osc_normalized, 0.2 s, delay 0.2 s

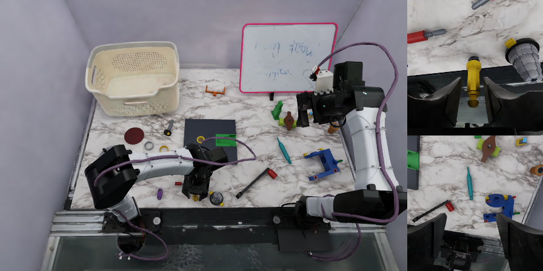R 271 -309 260, 49 10 -87, 20 -98 0, 80. L 84 76 52, 0 1 -100, -16 -99 -1, 36. Camera -168 55 940, 49 -1 -87, -1 -100 1

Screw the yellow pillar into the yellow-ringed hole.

[0.002, -0.001, 0.001, 0.000, 0.000, 0.000, -0.74, -0.001, -0.002, -0.002, 0.000, 0.000, 0.000, 0.23]
